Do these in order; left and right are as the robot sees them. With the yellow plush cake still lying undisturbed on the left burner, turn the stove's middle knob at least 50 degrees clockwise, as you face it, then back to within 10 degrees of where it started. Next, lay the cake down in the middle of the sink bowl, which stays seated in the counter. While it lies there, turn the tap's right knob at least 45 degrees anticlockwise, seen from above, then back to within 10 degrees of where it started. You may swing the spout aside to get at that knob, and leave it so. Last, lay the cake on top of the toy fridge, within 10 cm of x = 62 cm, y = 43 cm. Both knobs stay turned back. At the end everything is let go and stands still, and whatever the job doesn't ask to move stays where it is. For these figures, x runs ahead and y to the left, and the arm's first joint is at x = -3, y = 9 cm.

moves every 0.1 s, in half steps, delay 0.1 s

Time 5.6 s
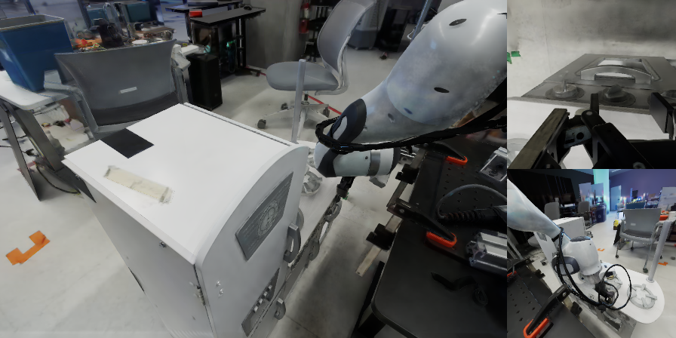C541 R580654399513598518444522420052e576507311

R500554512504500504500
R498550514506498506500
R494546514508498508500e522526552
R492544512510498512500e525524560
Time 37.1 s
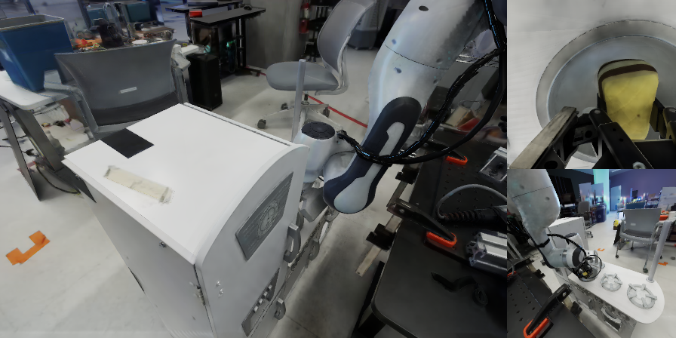C541 R521660372483598508433494426041e590505343

R496530508
R498522508
R500520506
R502520506
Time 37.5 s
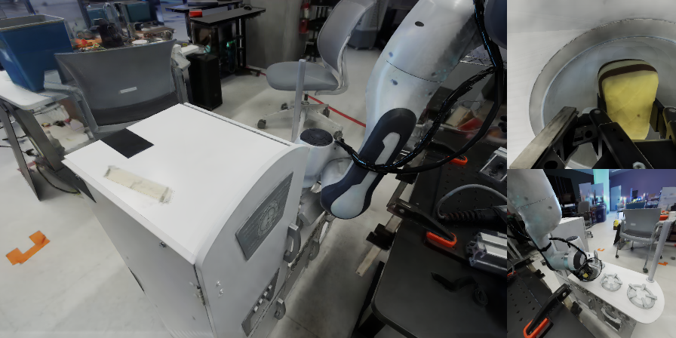C541 R520663373482598508432494427041e590510342

R502520506500496496490
R504518504500496496490
R504516504500496496490
R504512504500496496490
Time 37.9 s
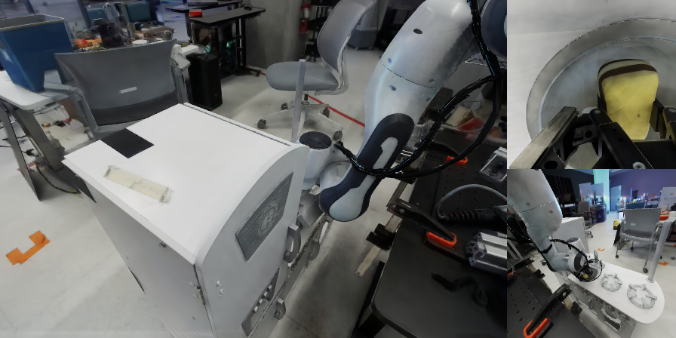C541 R520666373482598508432494427041e591513342

R504508504500496496490
R504506504500496496490
R504504504500494496490
R504504502500494496490
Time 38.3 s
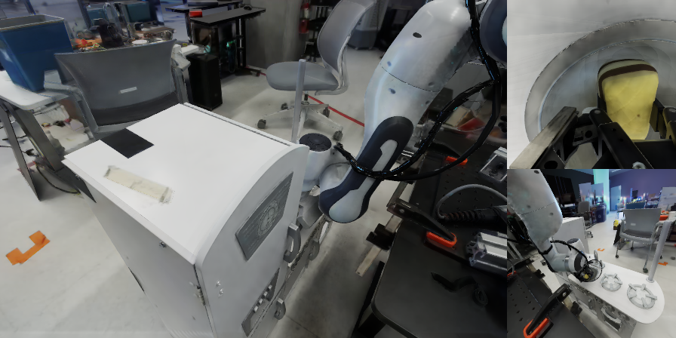C541 R520666373482598508432494427041e591514342

R504502502
hold
hold
R500500500498500498517
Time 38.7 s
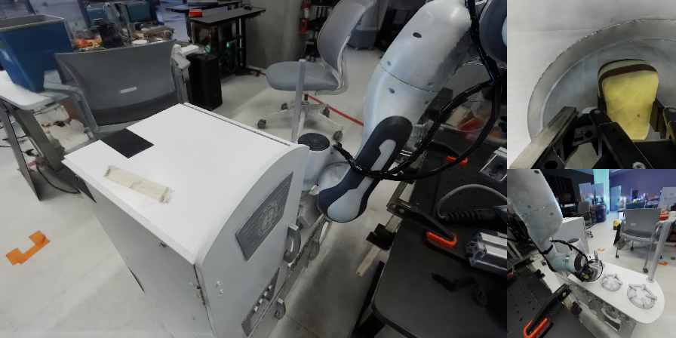C541 R520667374483598508434495425041e591514342

R500500500498500500517
R500500500498502500517
R500500502500502500512
hold
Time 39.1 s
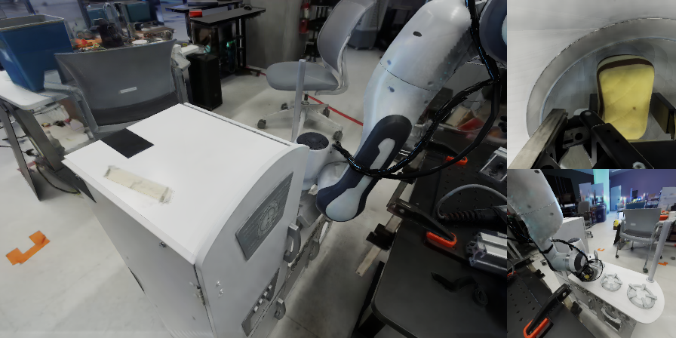C541 R520667374484598508434495425057e591514342

hold
hold
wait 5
R502494498500500500460
R502488498500500500460
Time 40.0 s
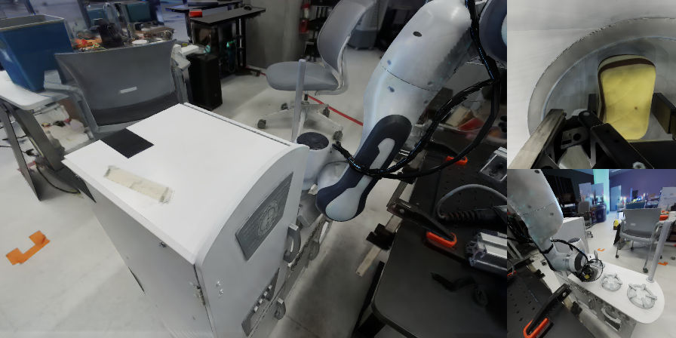C541 R520667374484598507433495426058e591514342

R504470496500500500504
R506452494500500500513
R510424492500500500518
R516400490500500500510
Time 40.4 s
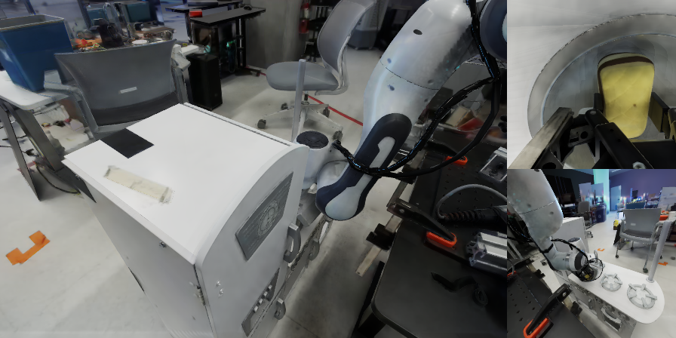C541 R519665374483598508434495425053e591512342

R524376492500500500500
R534362492500498502500
R540352498500494506460
R544346502500490510460
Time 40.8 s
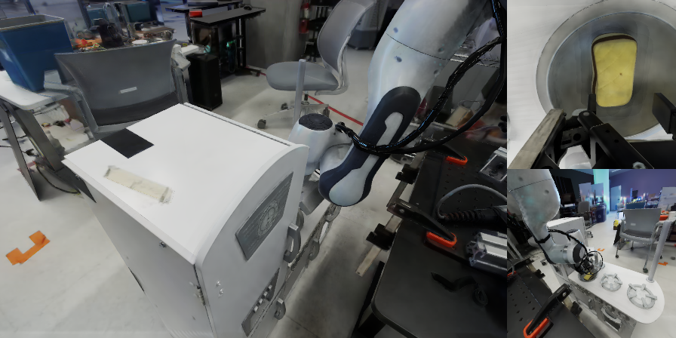C541 R518652375481598508434494425057e590500344

R542354514500486514460
R540364526500484518460
R530388530498486520465
R520408532498488520475
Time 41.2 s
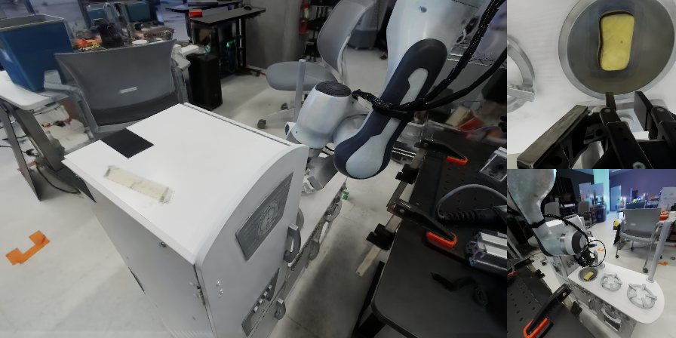C541 R520635380474596509438490422020e594485348

R514436520498490516485
R508454508500492514495
R506468496500494510500
R504474488500494508500
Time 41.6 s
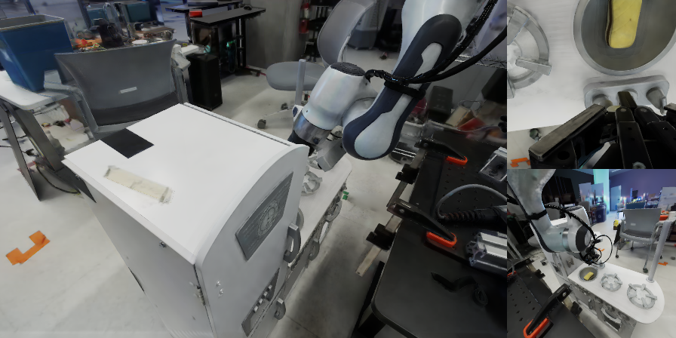C541 R521627386468594508440486422000e601480354

R504478486500494504500
R506478488500494504500
R508478490500494504500
R508478490500494504500
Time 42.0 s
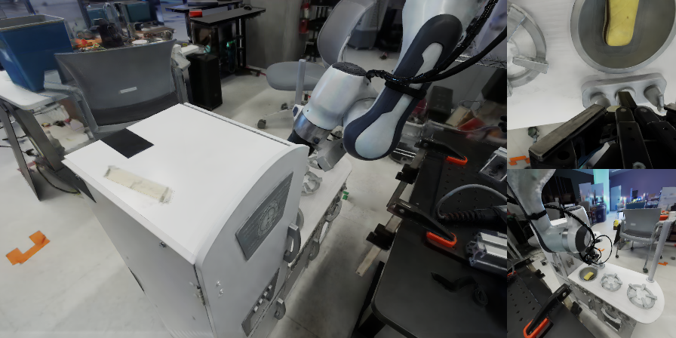C541 R520627386467594508440485421000e601480354

R510480490500494504500
R510480492
R510484494
R506490496
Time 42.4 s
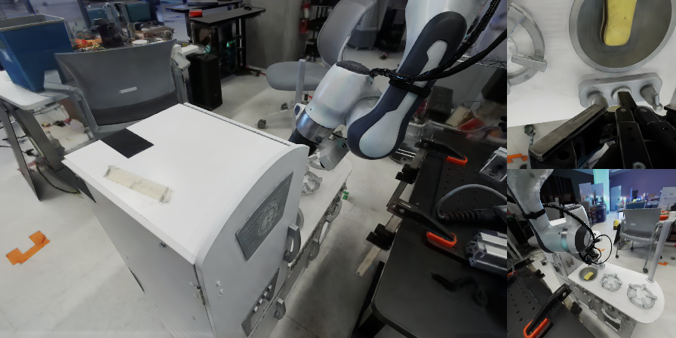C541 R521625385465593507442484420000e602479355

R502494498
hold
hold
R498504500
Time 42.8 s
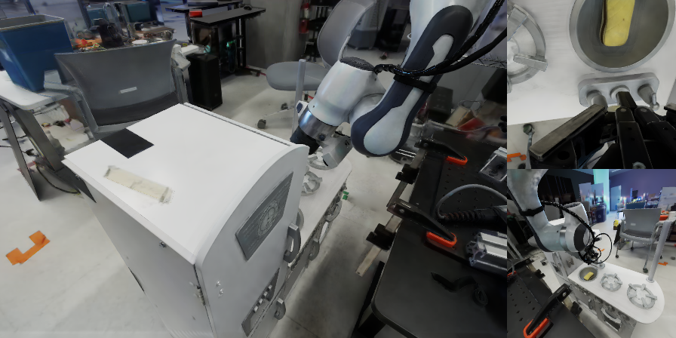C541 R522624384465593507442484420000e603477355

R498506502
R498504502
R498504502
R498504502
R498504502
R498504502
R494504506
R490504510502500502500
R480504522502502504500
R470506532504502508500
R458508542504502508500
R450510546504502510500
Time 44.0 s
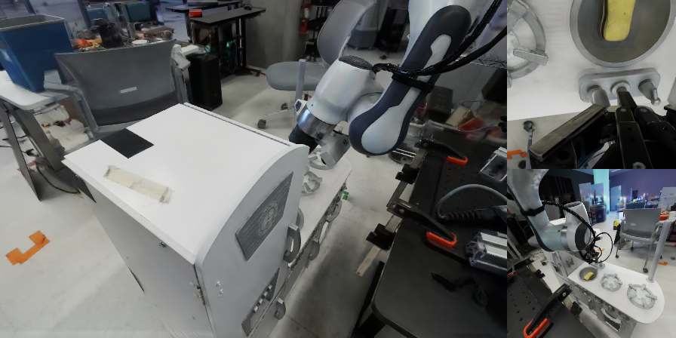C541 R520623386464593508442484420000e603478355

R446512546502502510500
R446512546502502508500
R446514546
R446514544
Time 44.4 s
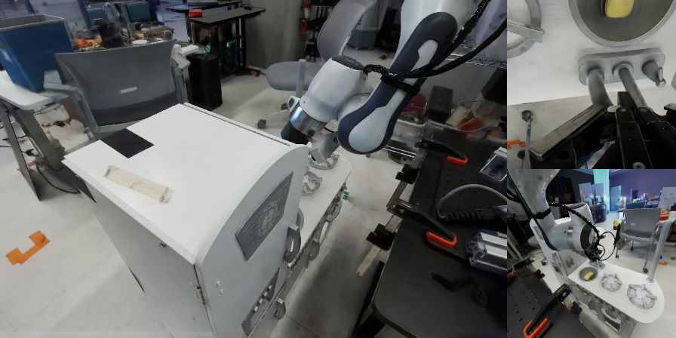C541 R514623392460591510443483420000e603482357

R458514534
R462512532
R466514530
R468512528500502502500
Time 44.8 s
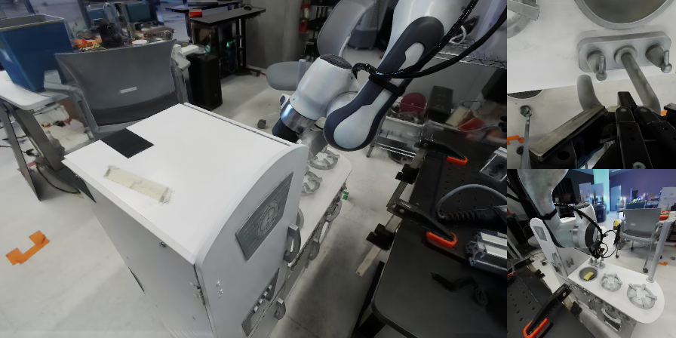C541 R508623396459591510443483420000e604487357

R474512524
R476512520
R478512518
R478512518
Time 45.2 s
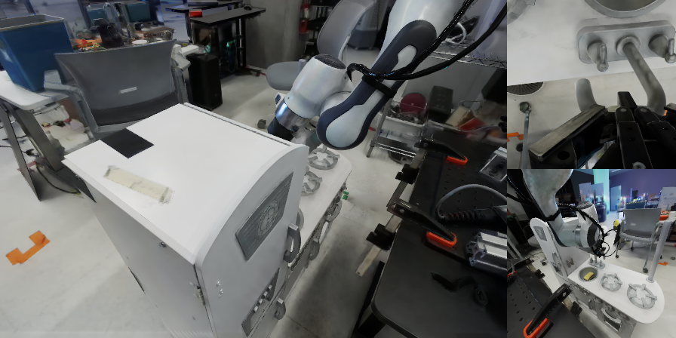C541 R505623398458590511443483420000e604489358

R478510520
R480510518
R482510518
R486510514
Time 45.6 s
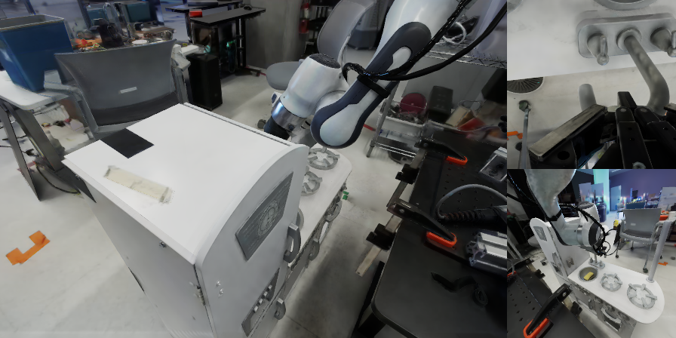C541 R502623400458590511443483420000e603491358

R490510510
R492510508
R494510506
R496510506
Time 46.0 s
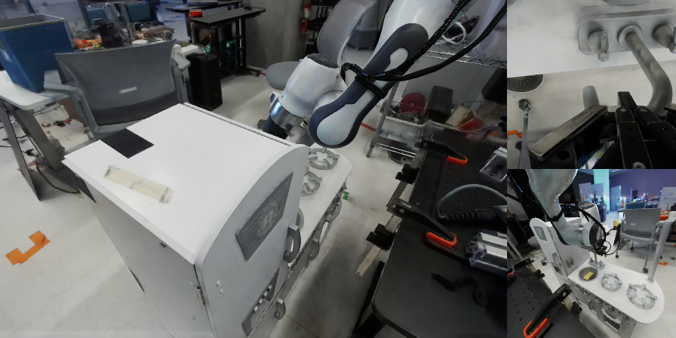C541 R502623401458590511443483420000e603493358

R496508504
R496508504
R498506502
R498504502
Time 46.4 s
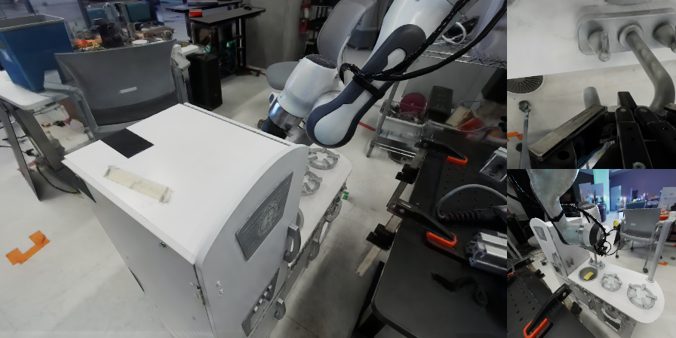C541 R501624401458590511442483420000e603494358

hold
hold
hold
hold
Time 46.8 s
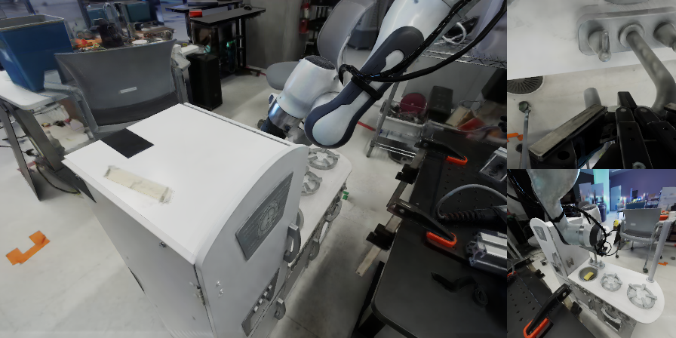C541 R501625402458590511442483420000e603495358

hold
R506500496
R512502492
R526512484
R540522476
R548536472500500502527
R550546470500502502527
R540556476500502502525
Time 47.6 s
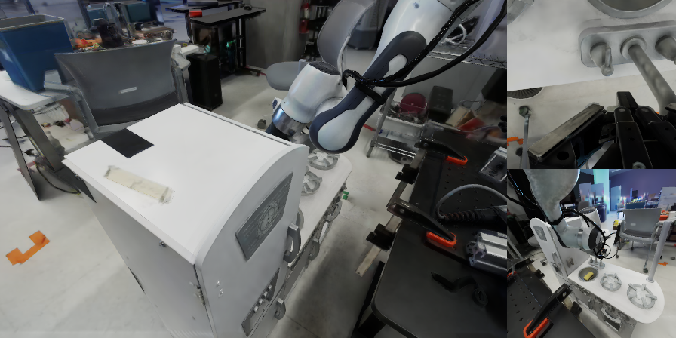C541 R505628399459591510442482420007e604495358

R526556482500504502515
R512544488502504504505
R500536496
R492530504504504504500
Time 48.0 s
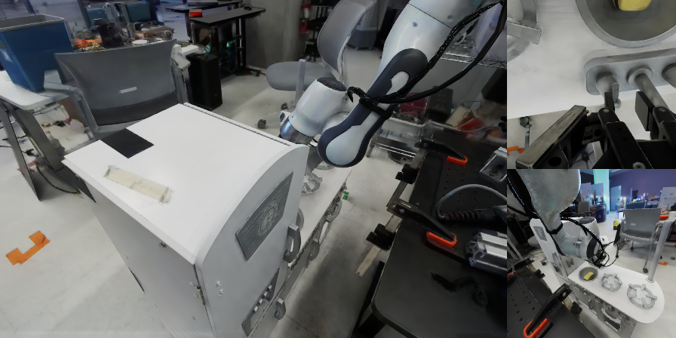C541 R509636396459591509442481421027e604499358

R488526508
R486522508
R486522506
R486520504
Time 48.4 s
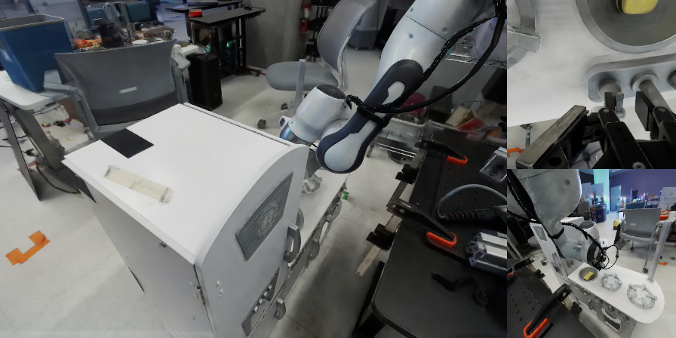C541 R509640397458590509441481421027e604504358

R484520504
R486516504
R488514502
R488512502
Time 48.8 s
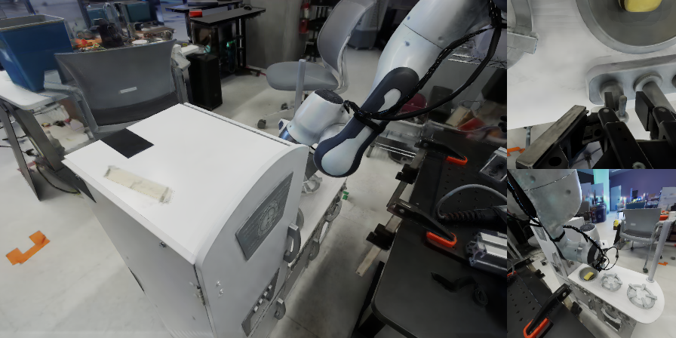C541 R508643397458590510441481421027e604507357

R490510500
R492506500
R494504498
R496504498
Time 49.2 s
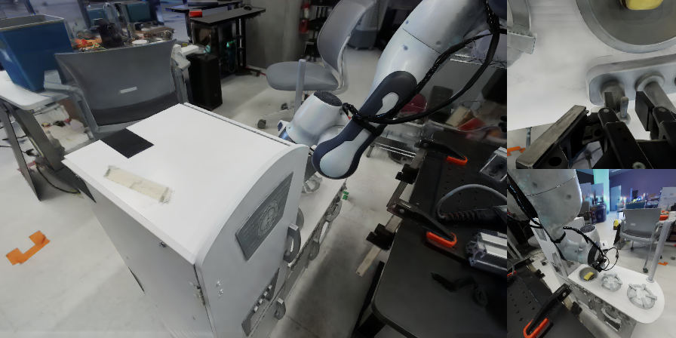C541 R507644398457590510441481422027e603508357

R496504498
R496504498
R496502498
hold
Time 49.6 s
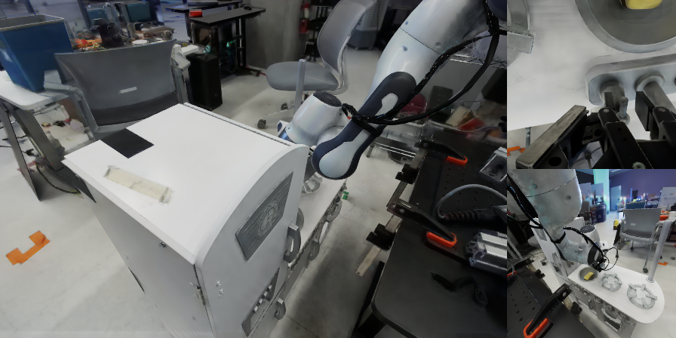C541 R507644397457590510441481422027e603509356

hold
hold
R504502502
R504500502
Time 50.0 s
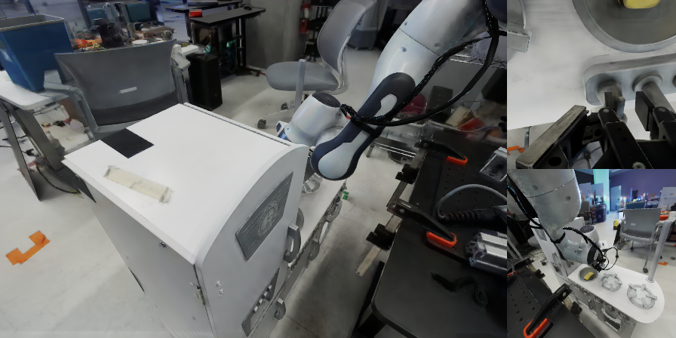C541 R506644397457590511441481421027e603509356

hold
hold
hold
hold
R500498500498500500473
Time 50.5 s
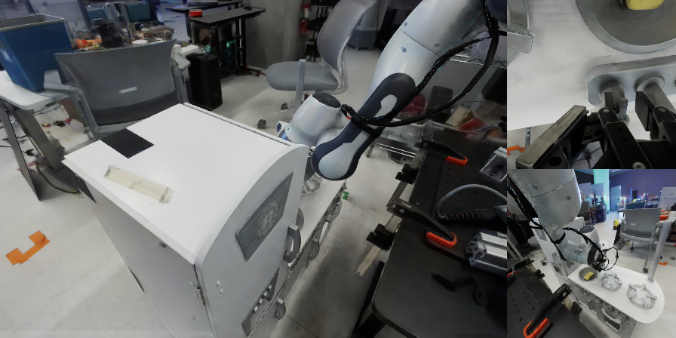C541 R507644397458590511441482421027e603509356

R500498500498500500473
R500498500498500500475
R500498500498500500486
R500498498498500500492
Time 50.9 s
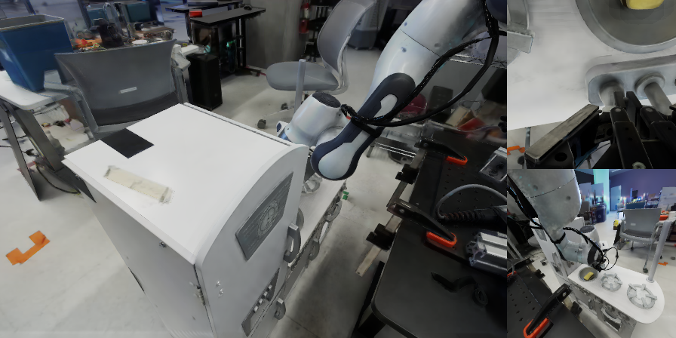C541 R507644397458590511441482421008e603509356

R500498498498500500492
R500498498498500500492
hold
hold
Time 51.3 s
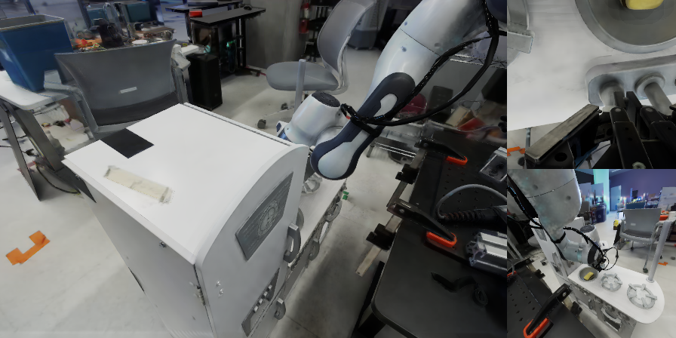C541 R507644397458590510441482421008e603509356

hold
hold
R500498500502496500492
R500498500504492500492
R502498502508482498492
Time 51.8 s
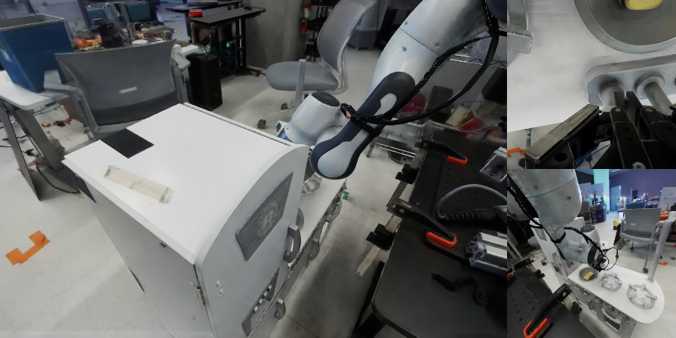C541 R507644397458590510441481422008e603509356

R502498504512474498492
R502498504518466496492
R502500506520460496492
R502500506522456494492
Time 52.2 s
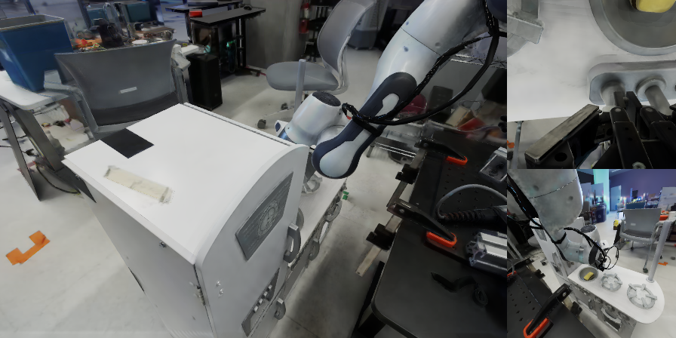C541 R507644398458590510450486415008e604510357

R502500506522452494492
R502500506522452494492
R500500506522452494491
R500500506524452494491
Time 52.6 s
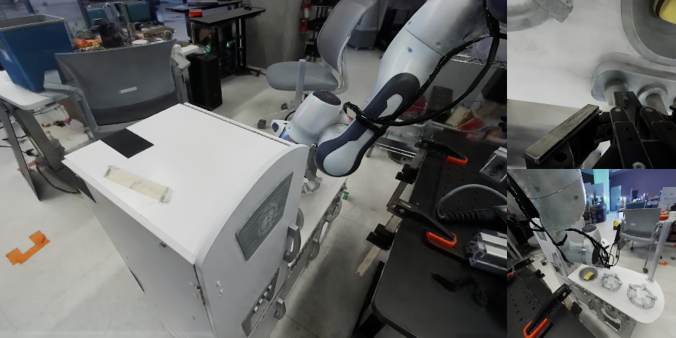C541 R508644399458590510470497405009e606510358

R500500506524452494491
R498500506524452494492
R498500506522452494492
R496500506522450496492
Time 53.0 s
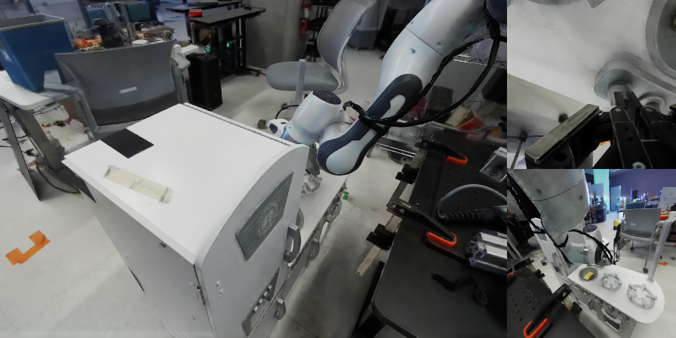C541 R508644401459590511492508401008e608512359

R496500506522450496492
R496500506522452496492e506510502
R494500506524452496492e502508500
R494500506522456496492
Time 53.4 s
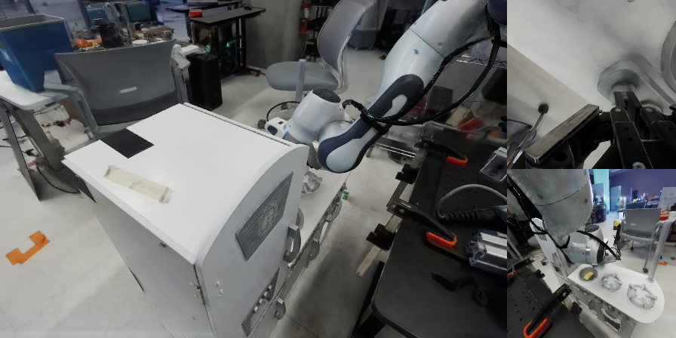C541 R508644402458590510515518403008e610513360

R494500504520460496492
R494500502516468496492
R494500500512474498492
R496500500508484500492
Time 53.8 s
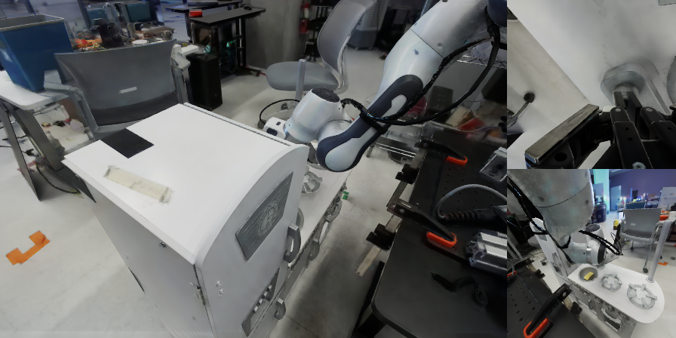C541 R508644403458590510532525409008e611514361

R496500498506490500492
R496500498504492500492
R496500498504494500492
R496500496
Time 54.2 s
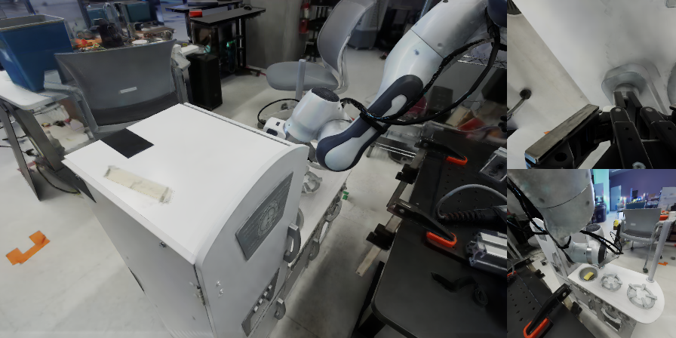C541 R508644403458590510536527411008e611514361

R496500496
R496500496
R496500496
R496500496
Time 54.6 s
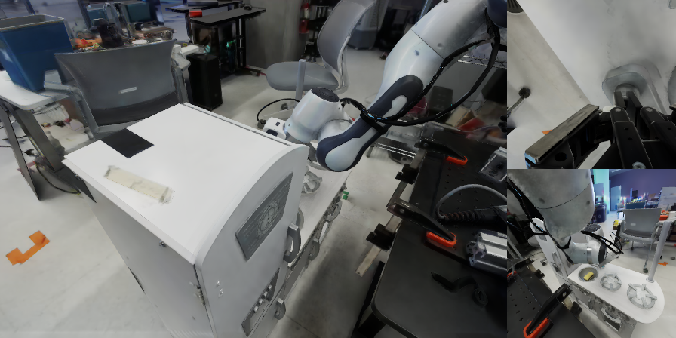C541 R508644403458590511538528412008e611515361

R496500496
R496500496
R496500496
R496500496
R496500496498504502492
R496500494496506502492
R498500492492516504492
R498500492488524504492
R498500488482536506492
R500500486478544506492
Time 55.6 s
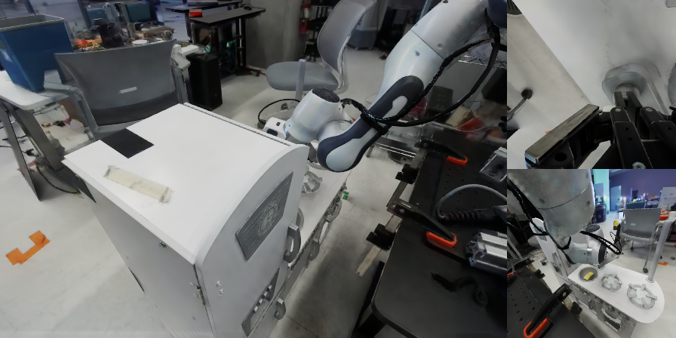C541 R508644403458590511534526410008e611515361

R500500486476550506492
R500502484476552504492
R500502484476552504492
R500502484474552504492
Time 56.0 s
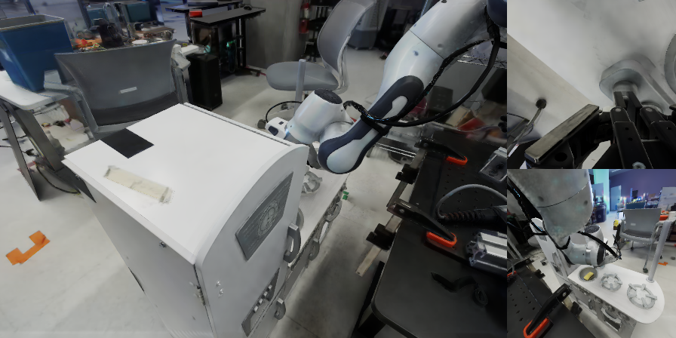C541 R508644402457590511514518403008e610514360

R498502484474552504492
R498502484474552504492e468478482
R498502484474552504492e466478480
R498502486476552502492
